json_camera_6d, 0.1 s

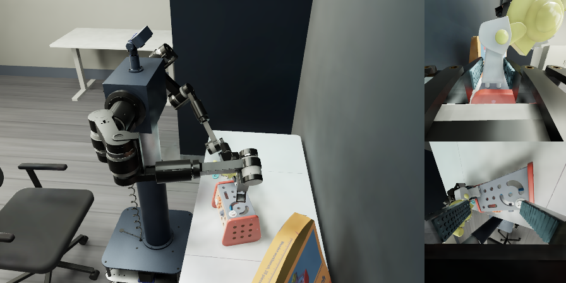R 113 192 1341, 0 44 90, -7 90 -44, 83. L 125 171 1527, 19 47 -86, -98 8 -17, 35. Camera 1198, 0 -83 -56
{"right": {"position": [0.113, 0.192, 1.341], "rotation": [0.998, 0.061, -0.025, -0.066, 0.897, -0.436], "gripper": 0.083}, "left": {"position": [0.125, 0.171, 1.527], "rotation": [0.017, -0.878, -0.479, -0.982, 0.076, -0.174], "gripper": 0.035}}

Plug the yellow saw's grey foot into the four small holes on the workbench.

{"right": {"position": [0.113, 0.192, 1.342], "rotation": [0.998, 0.061, -0.025, -0.066, 0.898, -0.436], "gripper": 0.084}, "left": {"position": [0.125, 0.175, 1.529], "rotation": [0.017, -0.879, -0.477, -0.982, 0.075, -0.173], "gripper": 0.022}}
